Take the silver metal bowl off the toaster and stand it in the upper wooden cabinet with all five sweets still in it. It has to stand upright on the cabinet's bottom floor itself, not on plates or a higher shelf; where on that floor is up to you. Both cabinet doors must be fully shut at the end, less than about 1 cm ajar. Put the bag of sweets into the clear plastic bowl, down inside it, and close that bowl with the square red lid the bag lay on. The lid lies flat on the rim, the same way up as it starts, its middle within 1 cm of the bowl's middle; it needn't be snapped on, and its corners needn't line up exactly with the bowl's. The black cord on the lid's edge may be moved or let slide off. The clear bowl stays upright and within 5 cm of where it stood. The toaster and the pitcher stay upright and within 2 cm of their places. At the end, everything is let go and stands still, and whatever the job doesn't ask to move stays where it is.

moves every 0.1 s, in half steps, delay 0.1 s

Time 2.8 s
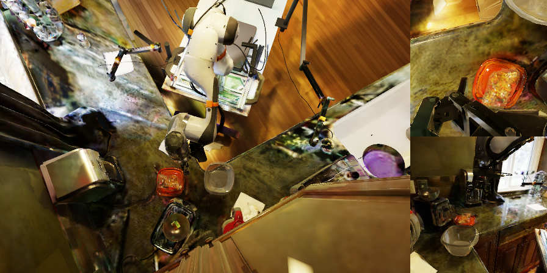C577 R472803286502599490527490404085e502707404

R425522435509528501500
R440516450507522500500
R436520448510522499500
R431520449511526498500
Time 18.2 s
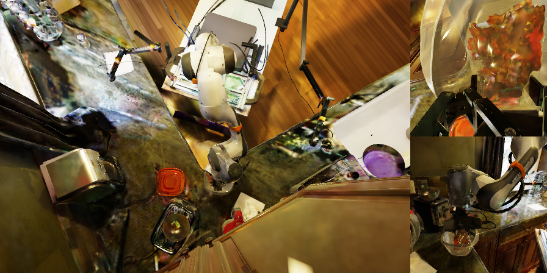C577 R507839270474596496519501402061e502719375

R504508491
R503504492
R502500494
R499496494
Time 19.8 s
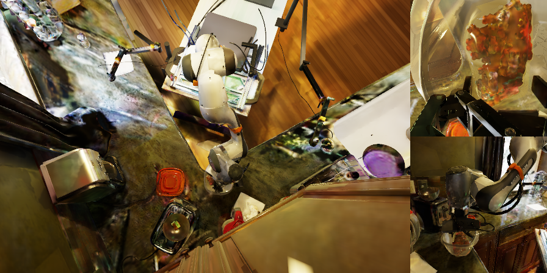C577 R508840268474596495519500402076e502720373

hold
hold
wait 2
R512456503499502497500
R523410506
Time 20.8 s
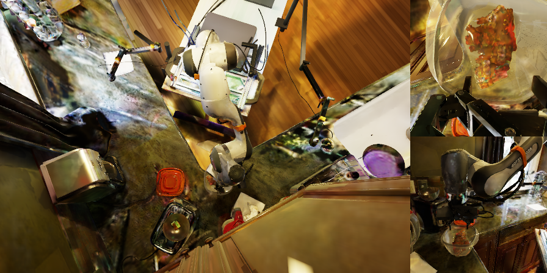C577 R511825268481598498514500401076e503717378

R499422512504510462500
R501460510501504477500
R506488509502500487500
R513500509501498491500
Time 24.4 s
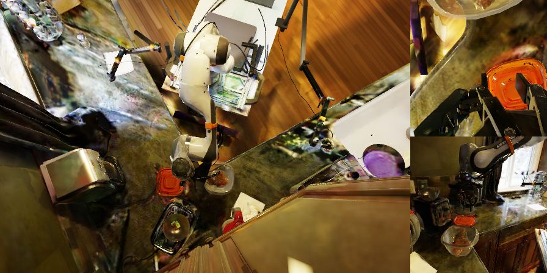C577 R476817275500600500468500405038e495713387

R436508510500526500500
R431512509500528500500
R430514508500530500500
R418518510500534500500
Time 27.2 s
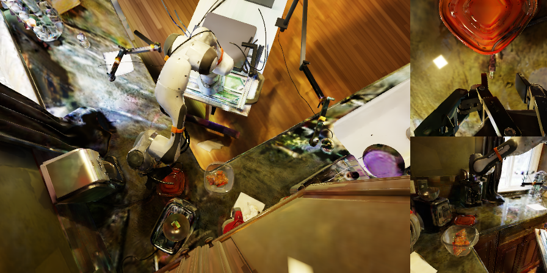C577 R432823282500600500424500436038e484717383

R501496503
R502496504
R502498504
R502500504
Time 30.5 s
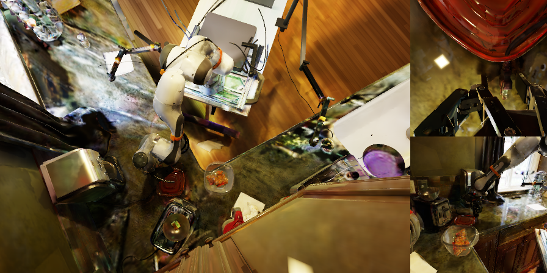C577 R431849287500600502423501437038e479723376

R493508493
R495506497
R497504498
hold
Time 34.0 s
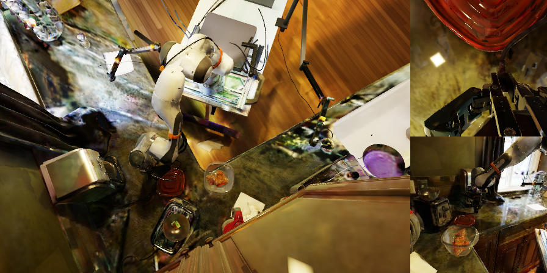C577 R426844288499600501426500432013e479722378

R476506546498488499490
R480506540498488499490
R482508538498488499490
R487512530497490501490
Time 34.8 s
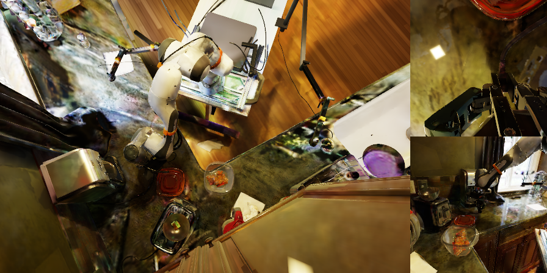C577 R421846295500600503432502427013e478722380

R494526506494498501490
R494522506
R493520503
R492516502
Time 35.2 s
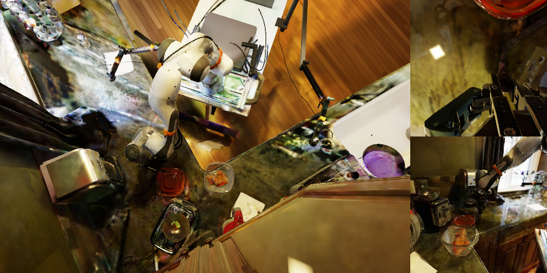C577 R422848296500600503432502426013e478722379

R492514502
R492512502
R492512502
R493512503
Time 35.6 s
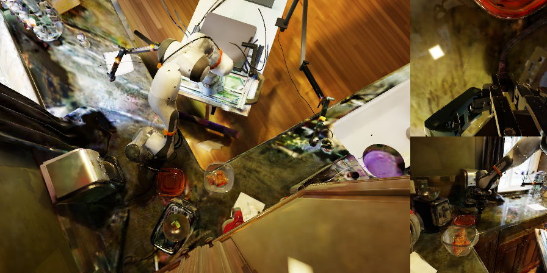C577 R421848296500600502432501426013e477722379

R496508502
hold
hold
R505498496
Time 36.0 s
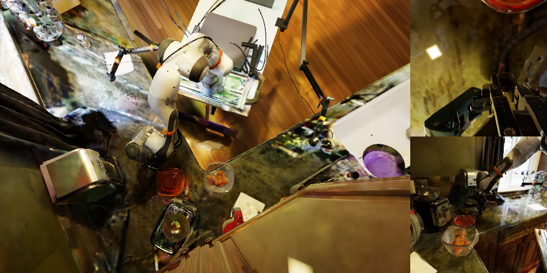C577 R420850297499600501433500426013e477722379

R504498498
R504498498
R504498498
hold
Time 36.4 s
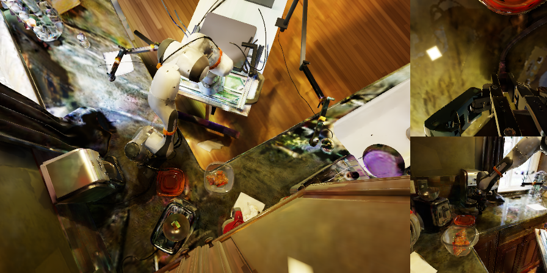C577 R421850296500600500433500426013e477722379

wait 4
R500498500500500500518
R500498500500500500518
R500498500500500500517
R500498500500500500508
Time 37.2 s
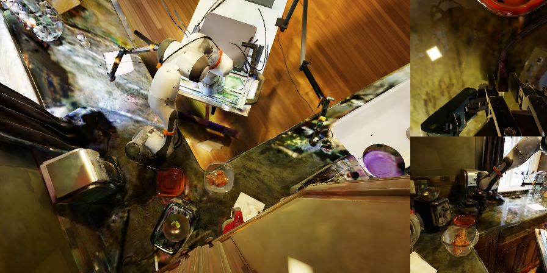C577 R421850296500600500433500426026e477722379

hold
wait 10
R508460498500496500500
R514420497500490500500
R536418490501476498500
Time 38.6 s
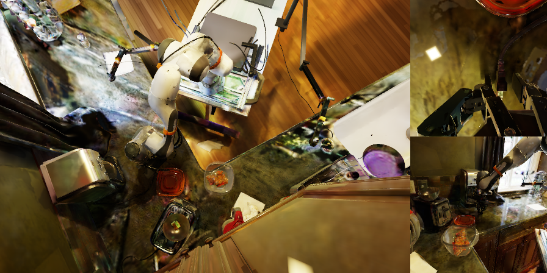C577 R421847295500600499434499425030e478721381

R556430485503464499500
R570458482503456499500
R574484483503452499500
R574500487504450501500
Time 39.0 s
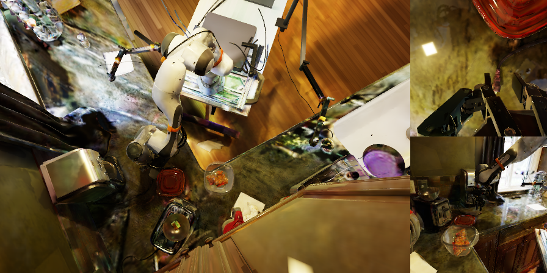C577 R430837291500600498450498413030e482718384

R570504492504448501500
R568502493505448503500
R565500493505448503500
R563506492504448505500
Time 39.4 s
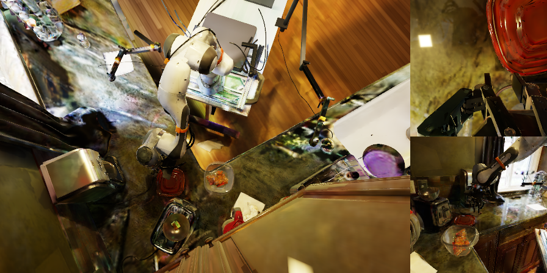C577 R440838287502600498471499404030e484717383

R560512493504450505500
R540512498504464505500
R519526503503476507500
R503536507501486506500
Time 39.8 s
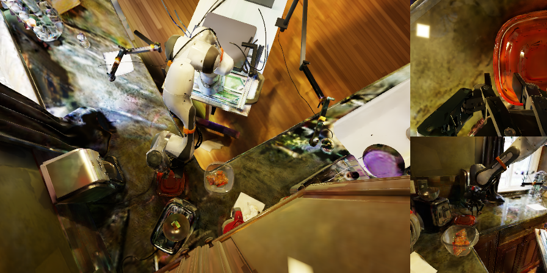C577 R451839285502600500493500400030e486717383

R494544506501490506500
R493548503501494506500
R491546499501494506500
R492540497501496506500
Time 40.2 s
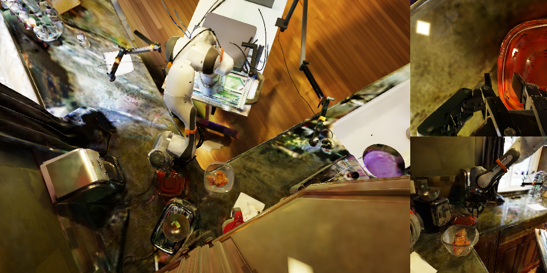C577 R451843286502600500496500400030e486717382

R492536497501496506500
R492532497501496506500
R492532497501496506500
R492530497499496504500
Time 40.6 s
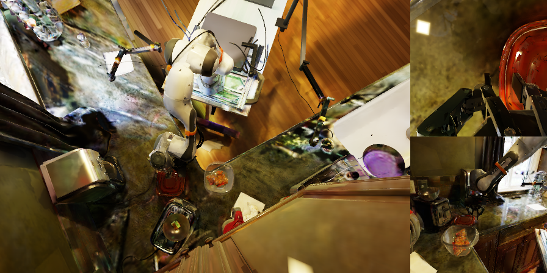C577 R451846286502600500497500400030e485718380

R492526497499496504500
R492520497499496504500
R491516499501496506500
R491514499501498506500
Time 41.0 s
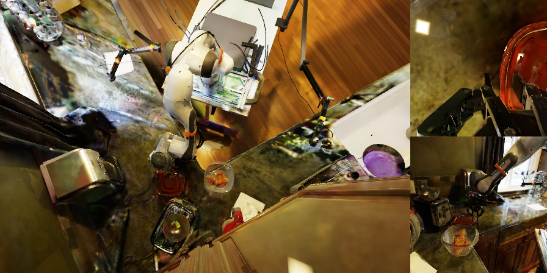C577 R452848286502600500498500400030e485719379

R491512499501498506500
R491512499
R492512497
R495510497
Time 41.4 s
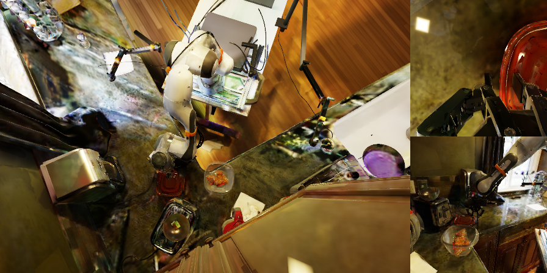C577 R451849286501600500500500400030e484719379

R497506498
hold
hold
hold
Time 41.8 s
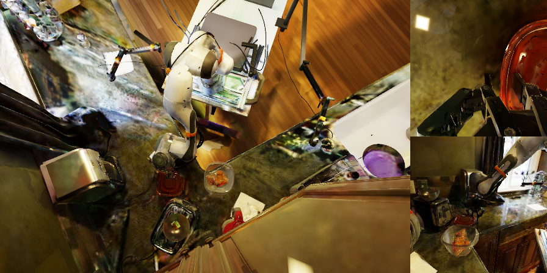C577 R451850286500600500499500400030e484720379

hold
R498500499500500500470
R498500499500500500470
R497500501500500500474
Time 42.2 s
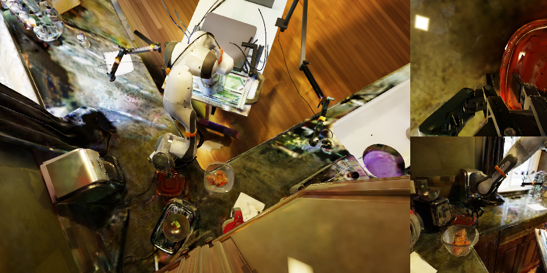C577 R451850286500600500499500400022e484720379

R500500500500500500483
R501500498500500500490
R501500498500500500491
R501500498500500500491
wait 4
R501456498
R501414498
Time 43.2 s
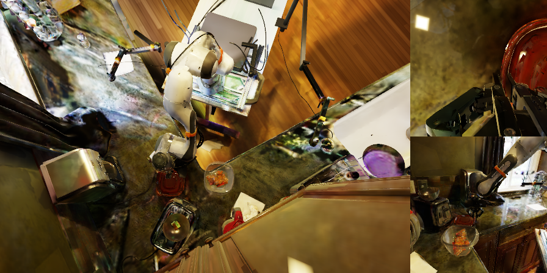C577 R450850286500600500498500400009e485719379

R503372499
R506340499
R532332502
R558340510
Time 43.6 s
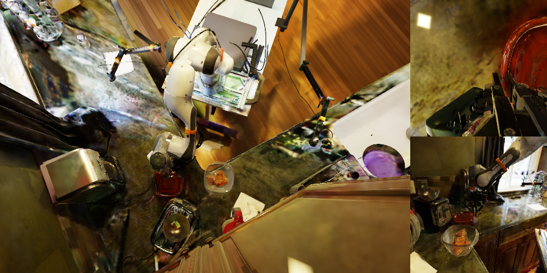C577 R449833284498600501499501400009e488716384

R588382516499502494491
R604420522500504493491
R606452525502506494491
R609476528502506494491
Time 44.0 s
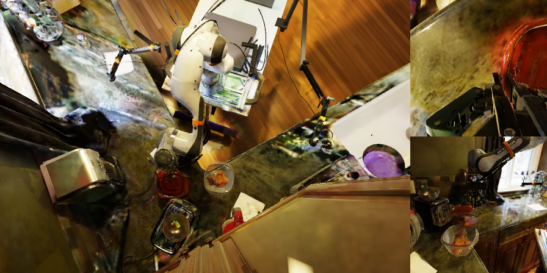C577 R458819283497600499498499400009e493712390

R612488530502504494491
R610494533502504494491
R609494535502506494491
R606494535501506496491
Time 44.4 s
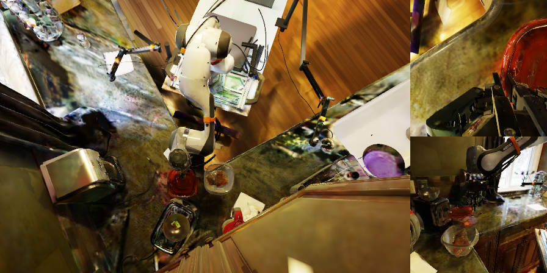C577 R473818284498600500496500400009e497710393

R601494532501506496491
R601494532498506496491
R602494530498506496491
R600496531498506496491
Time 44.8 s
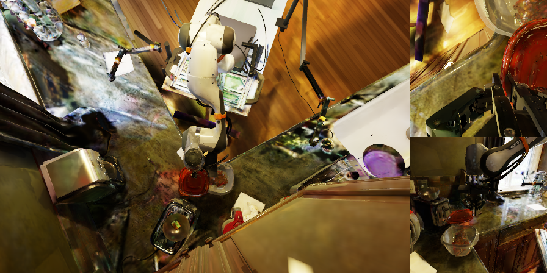C577 R488819285498600501494501400009e501709395

R601496529498506496491
R599496528498506496491
R593496526498506496491
R569496527498504496491
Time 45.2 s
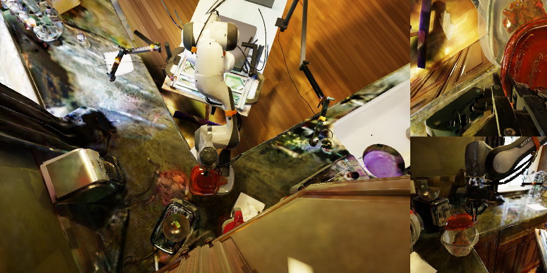C577 R502819287498600501492501400009e503709397

R558496525498504496491
R548496525498504496491
R545496523501504496491
R543496522
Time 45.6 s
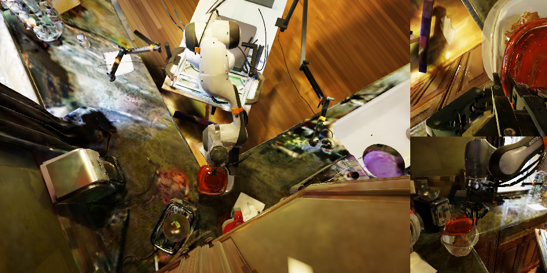C577 R511819287498600500491500400009e505708398

R539496521
R533496522501504496491
R529496522
R527496521
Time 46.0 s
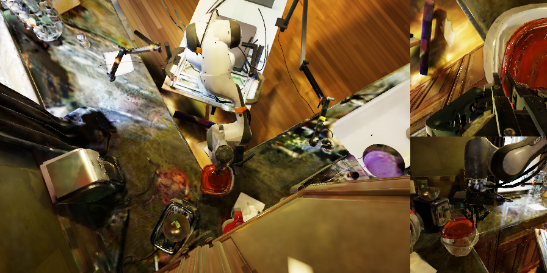C577 R516819288498600500490500401009e506708398

R527498521
R527498521
R522498522
R515498520
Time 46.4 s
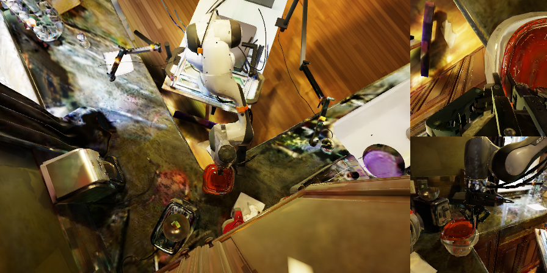C577 R519819288498600500490500401009e506708398

R511496519
R509496518
R509496518
R509496518
R505496518
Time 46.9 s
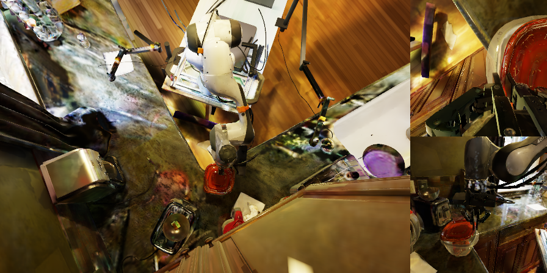C577 R520819289499600501489501401009e506708398

R501496513
R497496508
R495498504
R496500499
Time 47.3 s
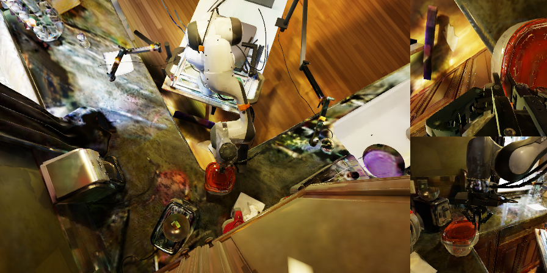C577 R521819291500600501488501401009e507708400

R497502498
R498502496
R501502496
R502502497
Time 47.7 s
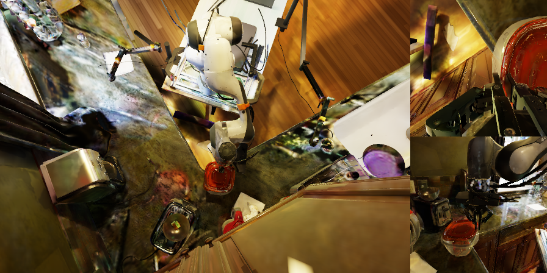C577 R520819291500600501489501401009e507708400

R502502497
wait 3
R502516497500502500491
R502526497
R504534498
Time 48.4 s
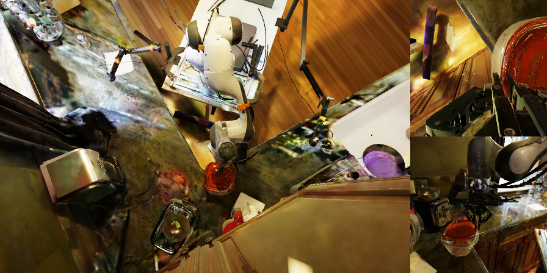C577 R520819291500600500489500401009e507708400

R503536499
R501532498
R500528500
R499528502
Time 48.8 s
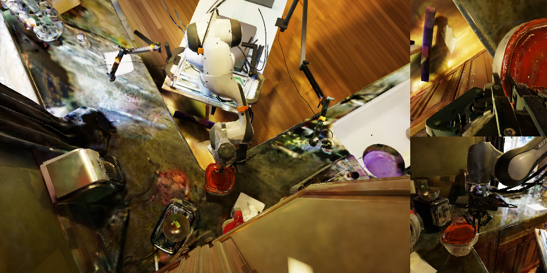C577 R521823290501600500489500401009e506708398

R498528503
R498528503
R498522503
R496516502
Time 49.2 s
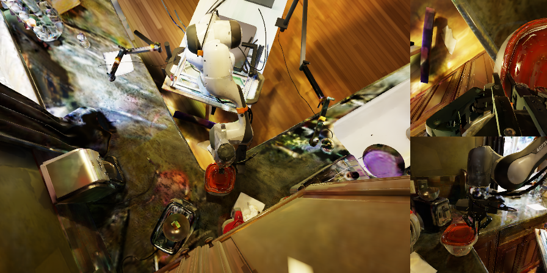C577 R521826290502600500489500401009e506709397

R496512502
R496510502
R496510502
R499508502
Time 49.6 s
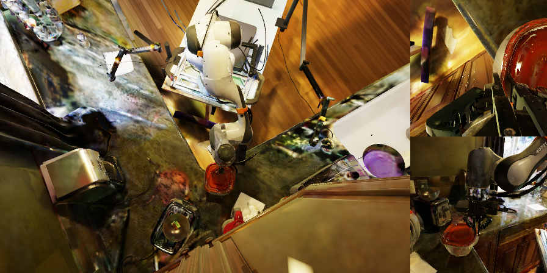C577 R521827290501600500489500401009e506709396

R499504502
hold
hold
hold
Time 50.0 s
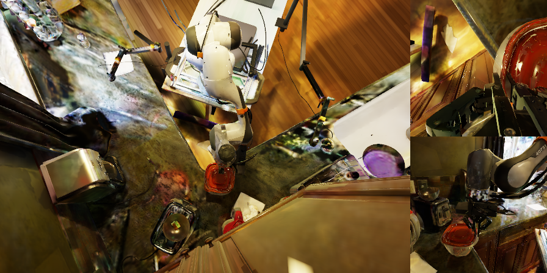C577 R520828290500600500488500401009e506709396

R500498500500502500514
R500498500500502500510
R500498500500502500509
hold
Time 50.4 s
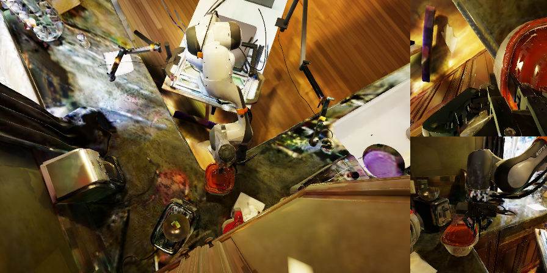C577 R520828291500600500487500401019e506709396

R501496498
R501496498
R501496498
R501496498
R500496500
R500496500
R498496499
R498496499
R498496499
R500496500
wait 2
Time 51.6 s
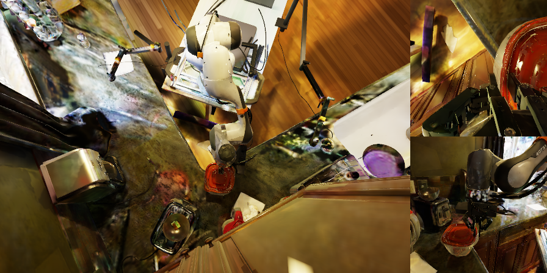C577 R520828290500600500487500401018e506709396

hold
hold
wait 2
R498452499500496500534
R497404498499492502534
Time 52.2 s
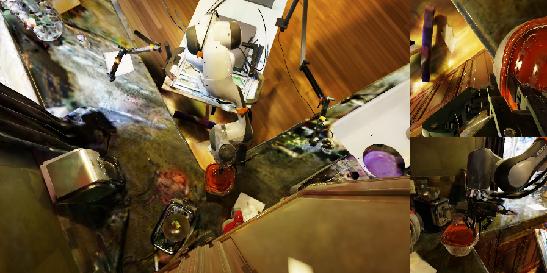C577 R520827290500600500487500401022e506708397

R489380495499476504531
R482372495500460507522
R477386494501450510513
R472402491501444510505
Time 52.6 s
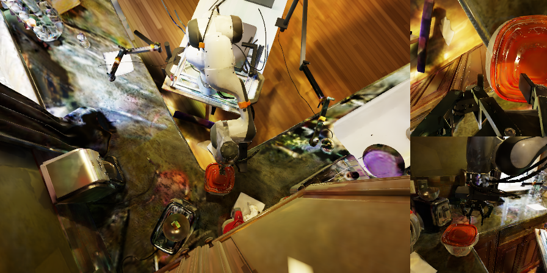C577 R518811289496600498498498400050e508707402

R468412486499442512500
R466416482497442515500
R466412475493444517500
R467408470490444518500
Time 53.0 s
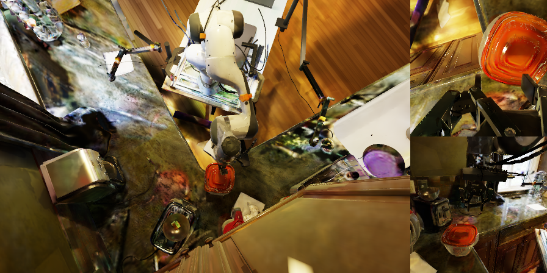C577 R514795286491599493528495404052e509706408

R469402467486444517500
R469400464483446518500
R468398462481446518500
R470398455478448519500
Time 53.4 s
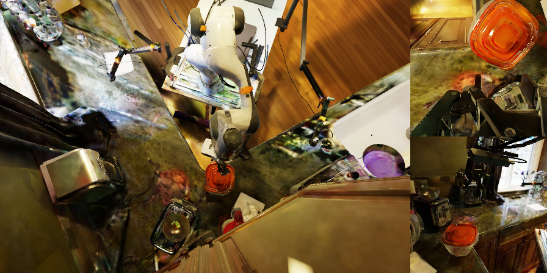C577 R510780281487597481552490415052e509706412

R471400449473448518500
R474400446472450517500
R473402443469450518500
R473400443469450518500
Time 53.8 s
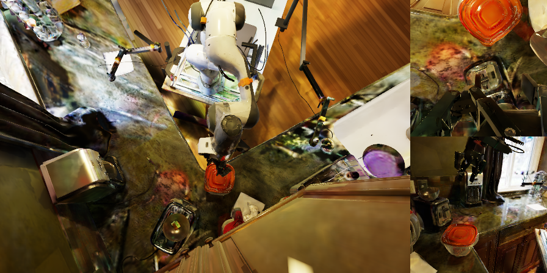C577 R507766275486593466569484429052e510705416

R476400443467452516500
R479400442468452515500
R484402441467452514500
R485402439467452514500
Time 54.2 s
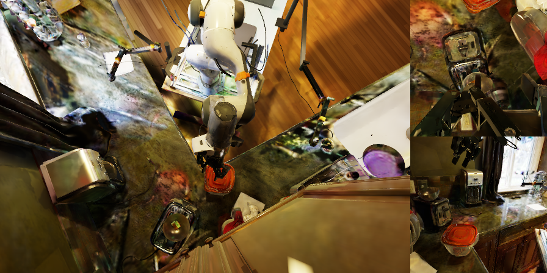C577 R502750267489585448584480449052e509705420

R485402439467452514500
R484400438467452514500
R484398438467452514500
R483398436466452515500
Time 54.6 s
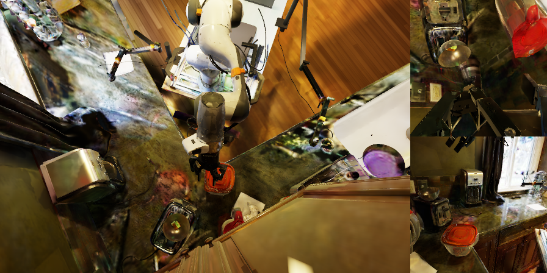C577 R500735260497574433594479473052e507705420

R484398431466452515500
R485400425466454515500
R483400421464454517500
R483400418464454517500
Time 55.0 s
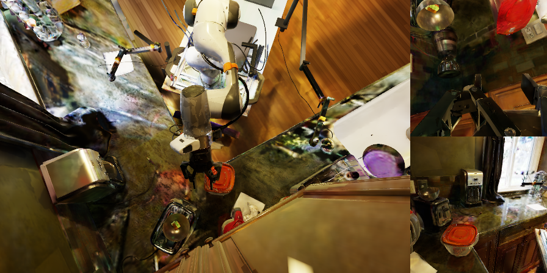C577 R497719254510562422598481498052e504705419

R483398418463454519500
R482396416463454519500
R483396418463454519500
R483396418465454520500
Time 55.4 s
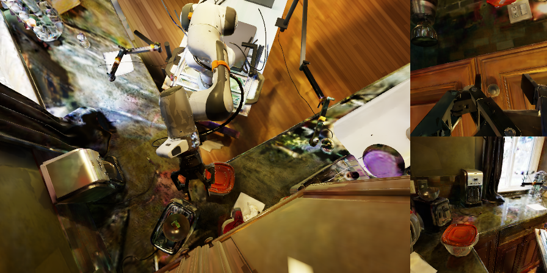C577 R494701245527546416596490525052e502706410

R487426433476468515500
R492456447485480512500
R499484458492490509500
R501496469496494507500
